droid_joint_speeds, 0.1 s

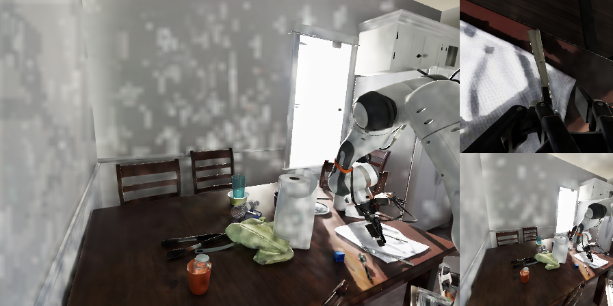R joints -29 37 -29 -115 -5 125 -51, 192 -458 61, -53 12 -84, 6 99 10, 34. Camera 174 570 572, 61 -77 -20, -78 -62 3

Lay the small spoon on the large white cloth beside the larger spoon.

[0.06, -0.30, -0.06, -0.34, 0.25, 0.21, 0.49, 0.61]
